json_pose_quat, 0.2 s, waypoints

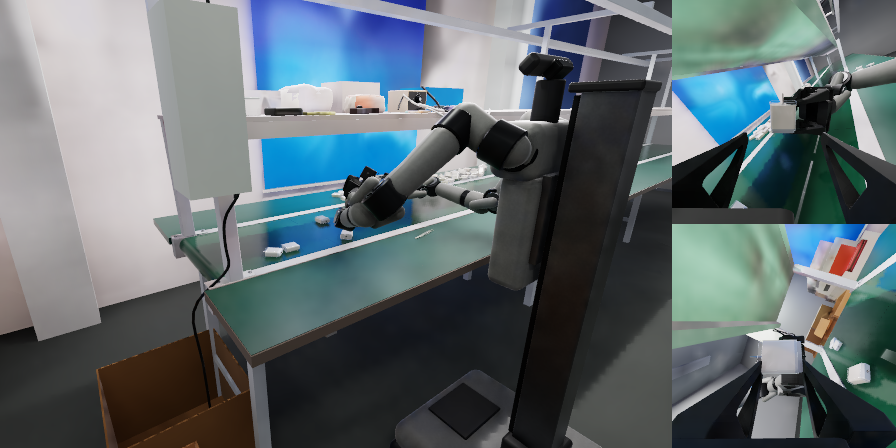R 527 9 170, 20 92 34, 36 26 -90, 47. L 509 74 172, 42 -89 15, -78 -44 -44, 89. Camera -412 920 442, 76 -57 -31, -60 -80 0
{"right": {"position": [0.527, 0.009, 0.170], "rotation": [0.792, -0.572, -0.027, -0.210], "gripper": 0.047}, "left": {"position": [0.509, 0.074, 0.172], "rotation": [0.248, 0.456, -0.466, 0.716], "gripper": 0.089}}

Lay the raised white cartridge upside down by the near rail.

{"right": {"position": [0.528, 0.008, 0.169], "rotation": [0.792, -0.573, -0.026, -0.209], "gripper": 0.002}, "left": {"position": [0.509, 0.074, 0.171], "gripper": 0.090}}
